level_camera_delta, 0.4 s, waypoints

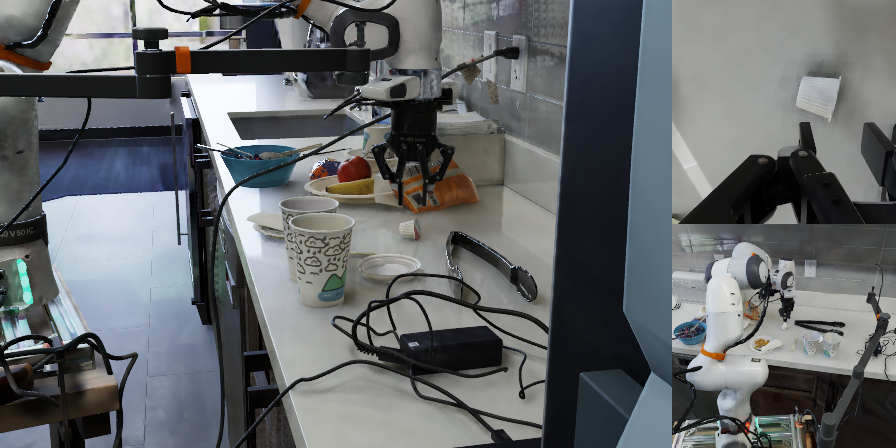R 126 351 1438, 0 100 0, 98 0 -18, 37. Camera 424, 0 26 96, 100 1 0

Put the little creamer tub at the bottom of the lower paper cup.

R496533516500522500510
